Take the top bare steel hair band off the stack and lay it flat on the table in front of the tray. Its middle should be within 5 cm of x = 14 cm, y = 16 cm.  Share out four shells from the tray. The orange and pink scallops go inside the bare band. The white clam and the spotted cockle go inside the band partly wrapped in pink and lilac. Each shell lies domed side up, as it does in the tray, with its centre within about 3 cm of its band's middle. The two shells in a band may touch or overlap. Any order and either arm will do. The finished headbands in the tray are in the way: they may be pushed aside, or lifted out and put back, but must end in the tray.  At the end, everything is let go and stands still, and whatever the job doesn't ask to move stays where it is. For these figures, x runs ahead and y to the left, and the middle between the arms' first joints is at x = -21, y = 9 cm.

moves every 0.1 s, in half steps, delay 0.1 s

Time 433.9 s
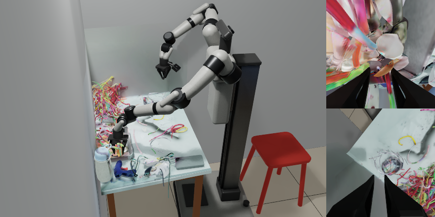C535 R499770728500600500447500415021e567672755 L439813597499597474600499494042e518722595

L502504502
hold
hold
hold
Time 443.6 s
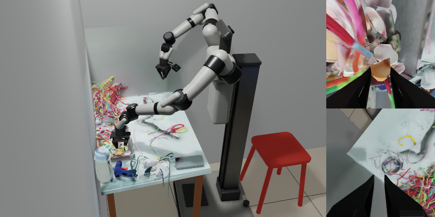C535 R499770728500600500447500415021e567672755 L442812602500598479600499496037e520722592

L500516496500500500514
L502512496500500500511
L502510500500500500507
L504510500
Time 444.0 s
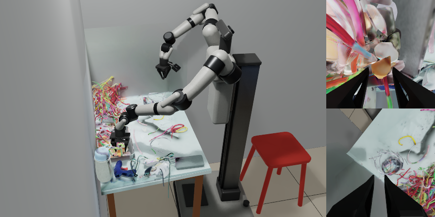C535 R499770728500600500447500415021e567672755 L441813601499598479600500496048e520722592

L504510500
L504512500
L502508500
L504508500
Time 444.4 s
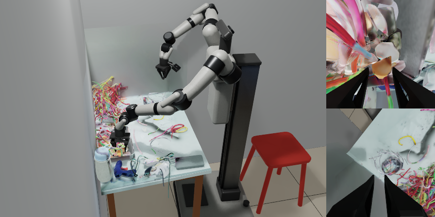C535 R499770728500600500447500415021e567672755 L441813601499598478600500496048e520722592

L502504500502514498500
L500502500502528500500
L501500492498532500500
L501500490498534500500
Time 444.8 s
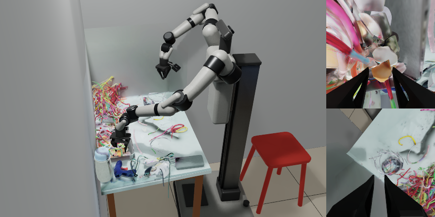C535 R499770728500600500447500415021e567672755 L442815602497598480598499481048e521722591

L496494496498520502500
L499494494498506502500
L498496498
L498496498
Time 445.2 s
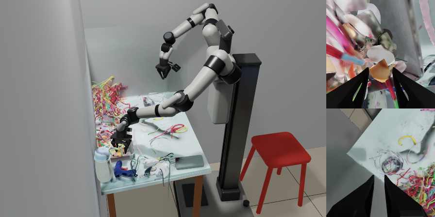C535 R499770728500600500447500415021e567672755 L442815602495598481596499472048e521721589

L498496498
L498496498
L498496498
hold
hold
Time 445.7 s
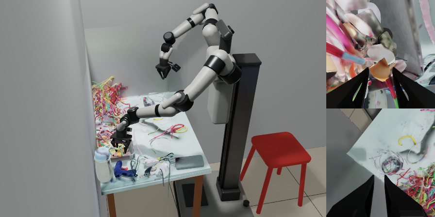C535 R499770728500600500447500415021e567672755 L442814601495598480596500471048e521721589

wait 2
L500500500500500500495
L500500500500500500495
L500500500500500500492
L500500500500500500492
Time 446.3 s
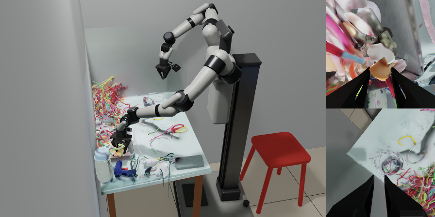C535 R499770728500600500447500415021e567672755 L442814601495598480596500471041e521721589

L500500500500500500492
L500500500500500500492
L500500500500500500495
L500500500500500500495
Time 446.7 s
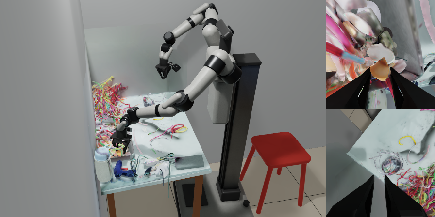C535 R499770728500600500447500415021e567672755 L442814601495598480596500471039e521721589

L500500500500500500506
hold
hold
hold
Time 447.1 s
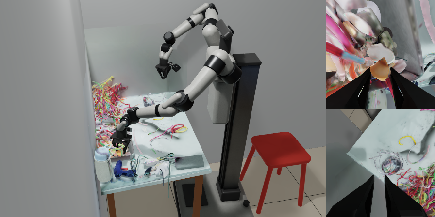C535 R499770728500600500447500415021e567672755 L442814601495598480596500471039e521721588

L500496500
L500492500
L500490500
L502490502
L504494502
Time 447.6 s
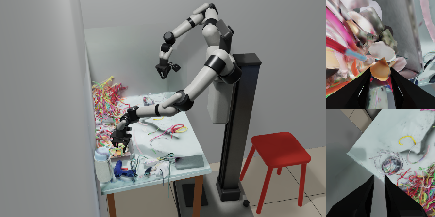C535 R499770728500600500447500415021e567672755 L441812601493598480596501471039e522720588

L504498500
L504502498
L506502499
L506502499
L506502499
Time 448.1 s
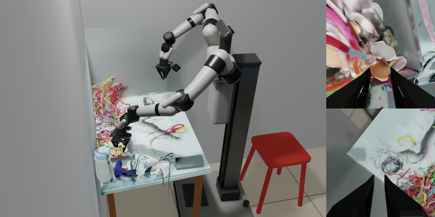C535 R499770728500600500447500415021e567672755 L441812601493598480596501471039e522720588

hold
hold
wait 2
L503490506
L507480513
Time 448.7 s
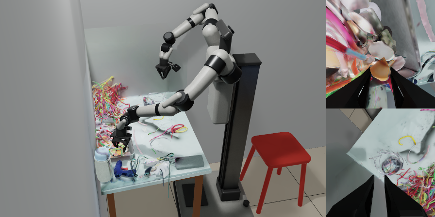C535 R499770728500600500447500415021e567672755 L442812602494598480596500471039e522719586

L517462514
L527448511
L563466517
L596486526
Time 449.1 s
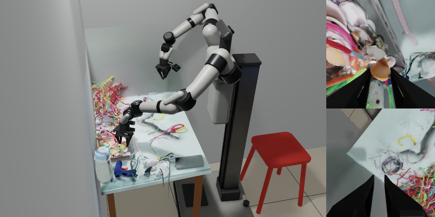C535 R499770728500600500447500415021e567672755 L449803606494598480596500471039e525715581

L616504539500504500500
L615504539
L609498538
L608498544500502504500
